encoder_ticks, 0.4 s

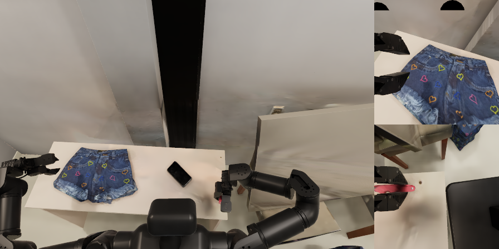R joints -117 -70 141 -130 20 -20 67, 277 -246 46, -1 -4 -100, 12 99 -4, 17. L joints 63 79 73 -83 5 -5 -71, 412 627 204, 45 -6 -89, -88 -24 -42, 40. Camera -81 -46 1304, 56 -1 -83, -1 -100 1
718,1249,3653,573,2280,1818,2809,17,2768,2947,2883,1105,2104,1987,1239,40

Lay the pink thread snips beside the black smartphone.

793,1491,3568,831,2211,1711,2713,0,2768,2947,2883,1105,2104,1987,1239,40
